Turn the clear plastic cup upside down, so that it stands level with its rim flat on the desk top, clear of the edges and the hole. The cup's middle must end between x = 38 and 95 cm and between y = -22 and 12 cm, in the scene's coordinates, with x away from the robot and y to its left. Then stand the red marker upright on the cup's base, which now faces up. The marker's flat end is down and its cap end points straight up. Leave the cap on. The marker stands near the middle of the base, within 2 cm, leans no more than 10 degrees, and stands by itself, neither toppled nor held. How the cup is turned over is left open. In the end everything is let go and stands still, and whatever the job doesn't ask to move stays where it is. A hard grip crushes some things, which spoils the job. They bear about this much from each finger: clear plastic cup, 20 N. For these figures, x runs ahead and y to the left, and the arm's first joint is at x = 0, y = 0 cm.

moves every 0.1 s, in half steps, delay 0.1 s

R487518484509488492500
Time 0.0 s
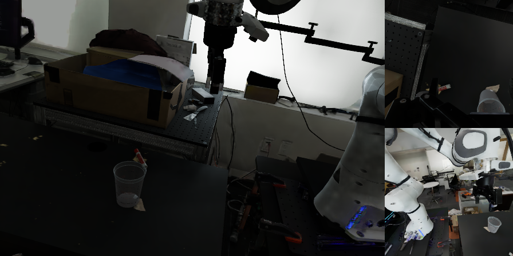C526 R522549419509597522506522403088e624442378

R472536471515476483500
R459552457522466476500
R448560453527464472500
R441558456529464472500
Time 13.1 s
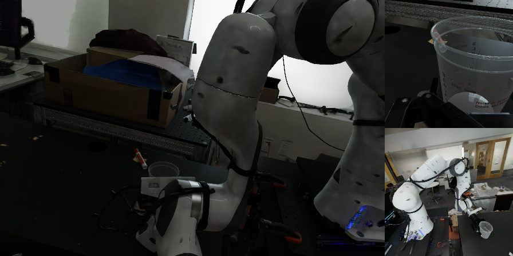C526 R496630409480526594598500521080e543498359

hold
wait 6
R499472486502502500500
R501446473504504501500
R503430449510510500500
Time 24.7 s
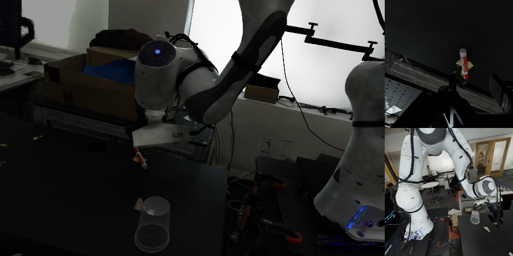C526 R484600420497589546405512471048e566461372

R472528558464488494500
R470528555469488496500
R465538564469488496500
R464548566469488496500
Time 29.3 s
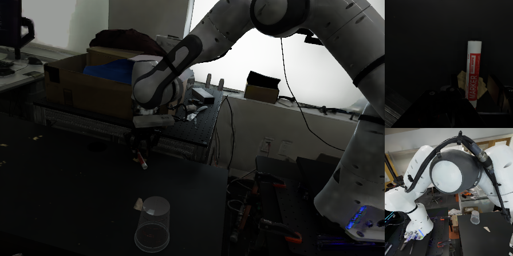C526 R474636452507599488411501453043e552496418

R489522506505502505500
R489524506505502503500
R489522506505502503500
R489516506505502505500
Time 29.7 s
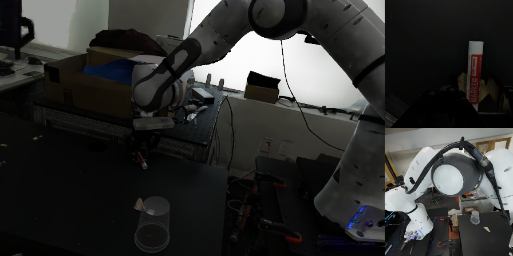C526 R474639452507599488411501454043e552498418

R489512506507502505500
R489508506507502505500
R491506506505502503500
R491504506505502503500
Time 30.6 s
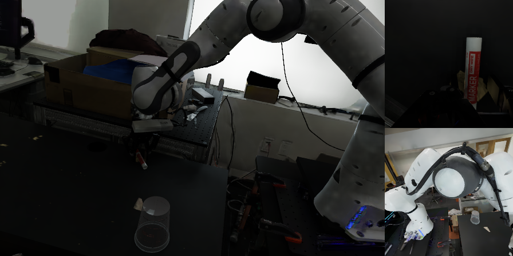C526 R473640453505599490411499454043e551499418

hold
hold
hold
hold
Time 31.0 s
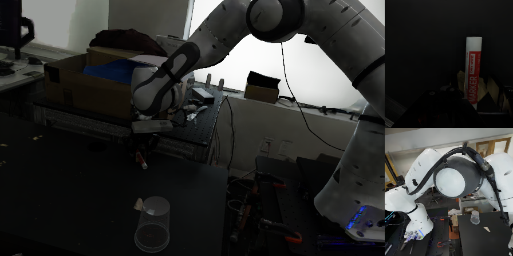C526 R473640453505599490411500455043e551499418

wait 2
R502498500500500500460
R502498500500500500460
R502498500500500500460
R504500499500500500469
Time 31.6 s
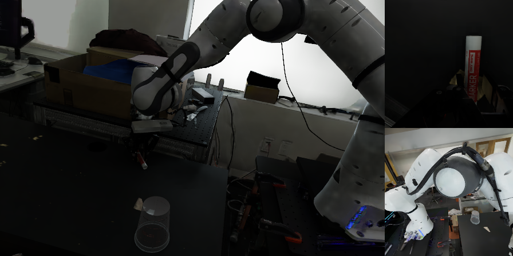C526 R473640453505599490411500455022e551499418

R504500499500500500479
R506500499500500498484
R506500499500500498484
R504500499500500498484
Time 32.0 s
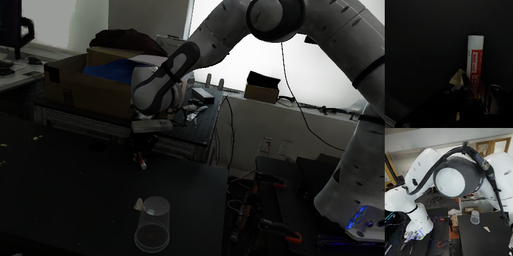C526 R473640453504599490411500455017e551498417

R504500497
R504500497
R504500497
R504500499
R505472493504500499490
R506442489506500501490
R513416469518500507490
R517394452529502513490
R527384428542504517490
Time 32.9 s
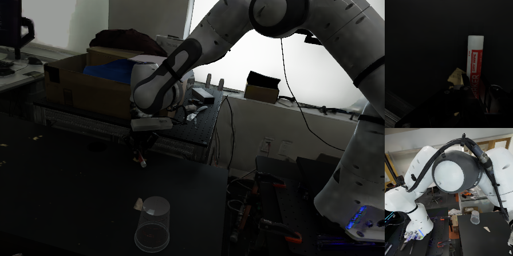C526 R472634452502600497411501455017e552492412

R538382409546504520490
R544382400549504521490
R550384399549506521490
R549388405545506522490
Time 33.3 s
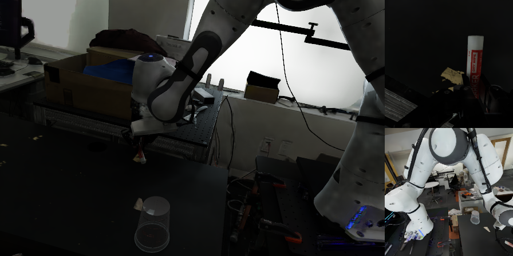C526 R474620440494597524410505457017e553477392

R540414429530504519490
R534424434528504519490
R527444460519502515490
R524440457525502516490
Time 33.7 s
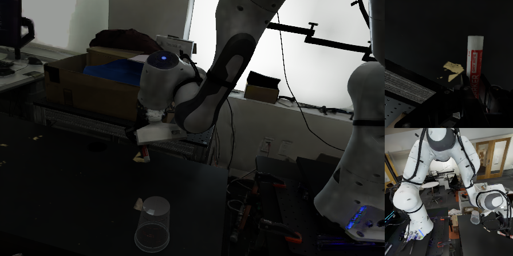C526 R479608429487590542408506460017e558469369

R517452462519502513490
R516440444528502517490
R517438430536502520490
R519432415545502522490
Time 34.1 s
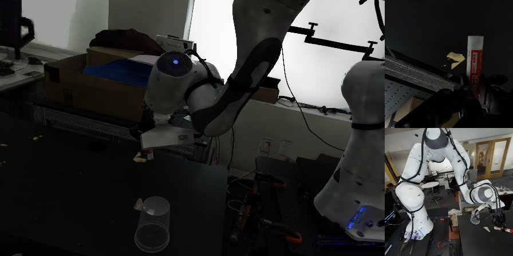C526 R482600422483583554407505463017e566469350

R519442405549500521490e600576286
R518452411550502519490e605592301
R514462434544504518490
R512468443542504519490
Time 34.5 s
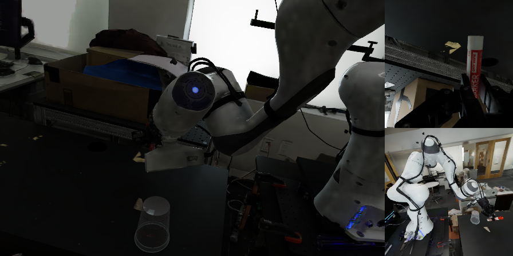C526 R486593405476568570407504464017e580475325

R512472445542504517490
R514476444539504515490
R514480432539504515490
R512484422538504517490
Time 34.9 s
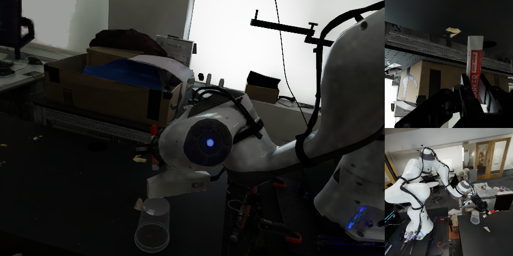C526 R490589396473551581406503466017e593486310

R512492414538504517490
R514500412537506515490
R514506412537506515490
R511510419535506514490
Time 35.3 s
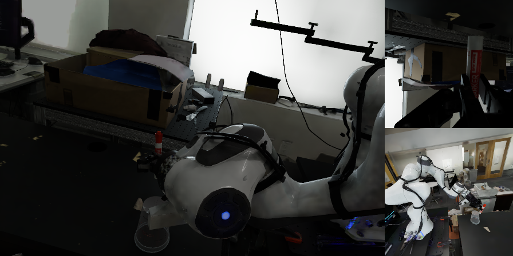C526 R493588382470533590405501468017e605496302

R504510444524504510490
R502518457522504506490
R504524467517506505490
R506528466515506505490
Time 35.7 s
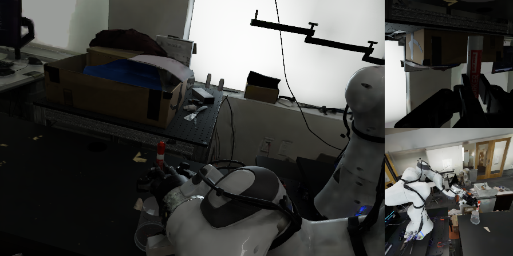C526 R494588374469520593405500468017e611505299

R506530468513506504490
R506532477511506502490
R505534485508506500490
R504534491506506499490
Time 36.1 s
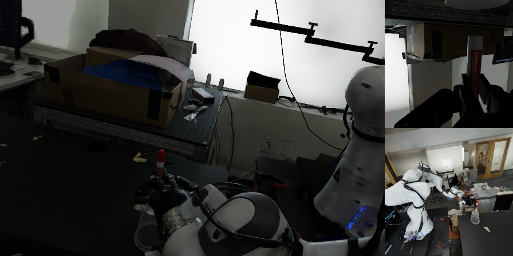C526 R495590371469513594405499469017e611511298

R505536495504506499490
R504538497502506498490
R504540497502506498490
R504536497502506498490
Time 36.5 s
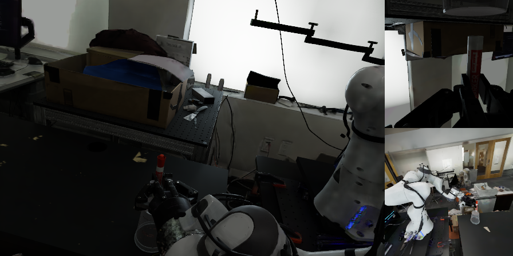C526 R495592370468510594405499468017e612515297

R504530499500508498490
R504526499499508496490
R504524499497508496490
R506524499497508494490
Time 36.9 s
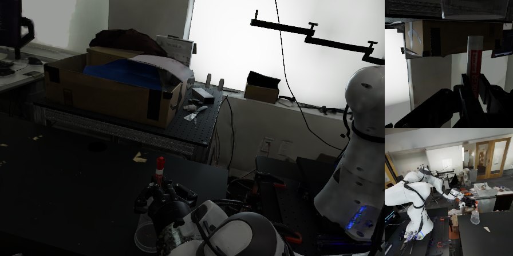C526 R494593370468508594405498468017e611517297

R506524501497508494490
R504522501497506494490
R502514500499504494490
R500506500
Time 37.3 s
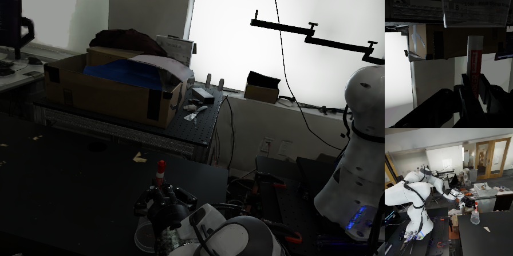C526 R495596370471510595404499471017e610517297

hold
hold
hold
hold
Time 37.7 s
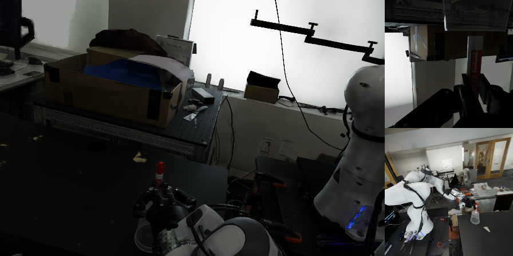C526 R495596370471510595404500471017e609517297

hold
R502504500
R502510500
R502514500
R500518500
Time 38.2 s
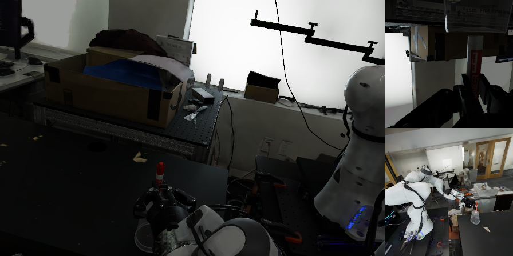C526 R496597370471511595404501471017e609518297

R498520500
R498522500
R500500500500500500490
hold
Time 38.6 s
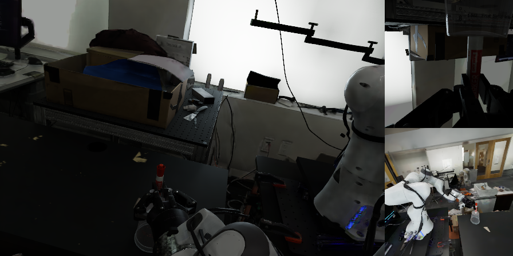C526 R496598370471509595404501471017e609519297

hold
hold
R500500500500500500536
R500500500500500500536
R500500500500500500536
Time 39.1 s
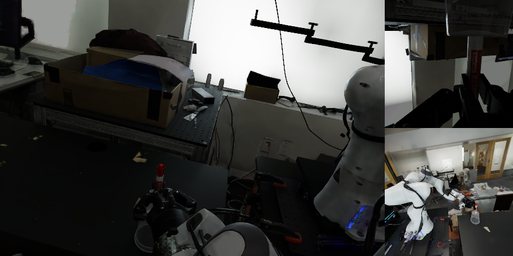C526 R496598370471509595404501471026e609519297

R500500500500500500527
R500500500500500500518
R500500500500500500509
hold
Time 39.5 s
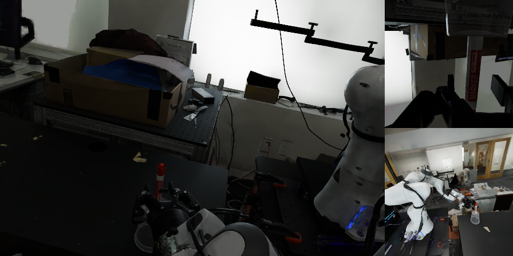C526 R496598370471509595404501471053e609519297

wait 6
R506498480
R511496461
R518486442
R524476430
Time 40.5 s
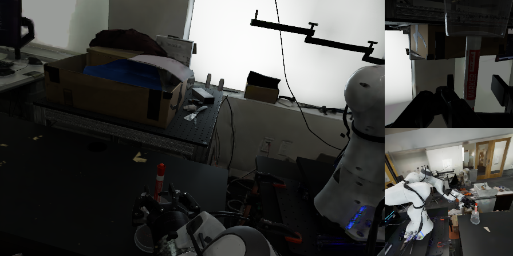C526 R496598367471508595404501471053e610518297

R529460425
R531448425
R529438427
R527434428
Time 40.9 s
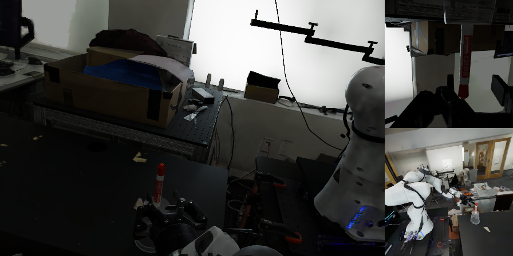C526 R499592356471508595404501471053e614515297

R521450451
R515470471
R508484490
R504490499
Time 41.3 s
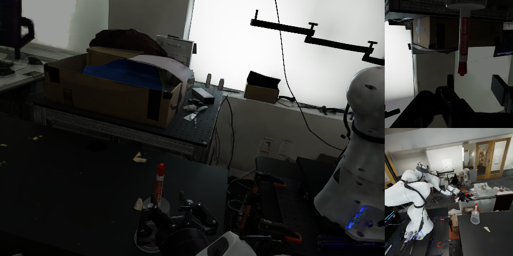C526 R501587350472509595404501471053e617510297

R504492501
R504492499
R502492500
R502494500
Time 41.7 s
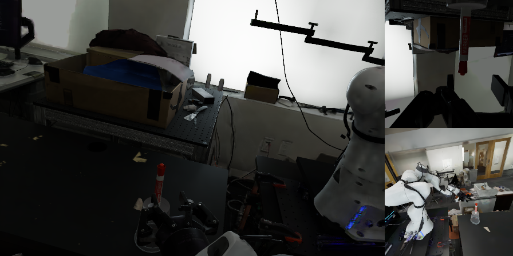C526 R501586350472509596404501472053e617510297

R504494499
R504496499
R504498499
R504498501
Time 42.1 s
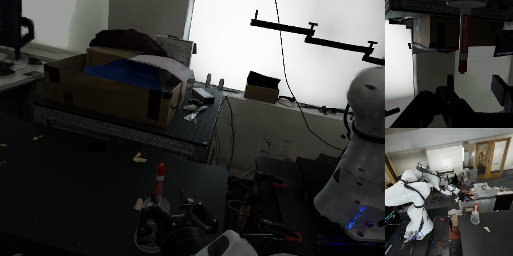C526 R501586349472509595404501471053e618510297

hold
hold
hold
hold
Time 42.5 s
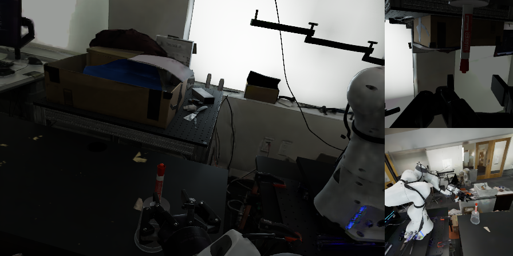C526 R502586350472509596404501471053e618510297

hold
hold
hold
hold
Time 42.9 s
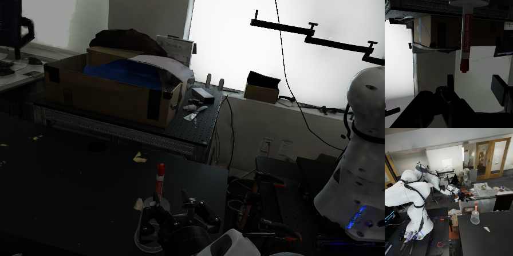C526 R502586350472509596404501472053e618510297

hold
hold
hold
hold
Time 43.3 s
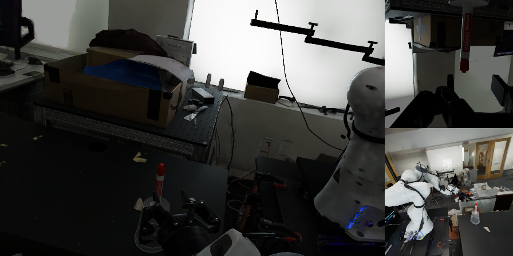C526 R502585350472509595404502471053e618510297

hold
hold
hold
hold
